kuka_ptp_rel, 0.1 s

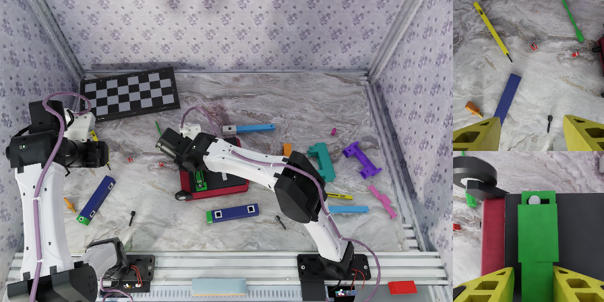R joints 60 123 105 -51 23 47, 301 95 104, 51 9 -86, 16 -99 0, 26. L joints 12 62 77 -77 6 11, 228 339 257, 47 1 -88, 1 -100 0, 45. Camera -170 -2 953, 50 0 -86, 0 -100 0

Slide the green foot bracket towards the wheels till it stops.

R: PTP_REL {A1 0.05, A2 0.51, A3 0.85, A4 -0.45, A5 0.02, A6 0.07}
R: GRIP(24.8)
L: GRIP(45.5)
